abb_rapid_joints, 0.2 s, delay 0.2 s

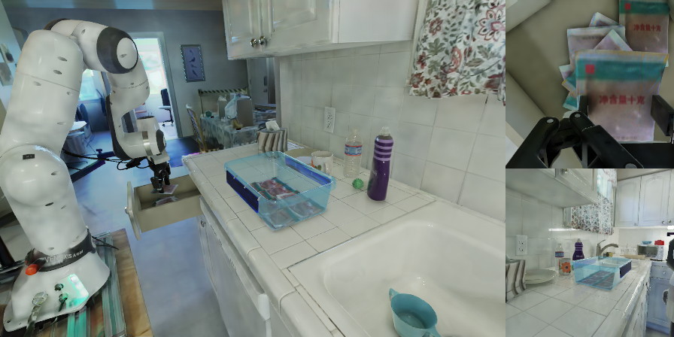R joints 15 27 31 -135 -35 163 115, 330 421 -60, 4 13 -99, 63 77 13, 64. Camera 156 -695 438, 47 79 -38, 84 -53 -7
MoveAbsJ [15.3,26.5,30.6,-134.7,-34.9,162.8,115.1], vmax, fine, tool0;
g_MoveTo 64.4;

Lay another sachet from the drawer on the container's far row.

MoveAbsJ [12.6,25.5,33.4,-134.9,-33.7,161.2,110.4], vmax, fine, tool0;
g_MoveTo 54.6;
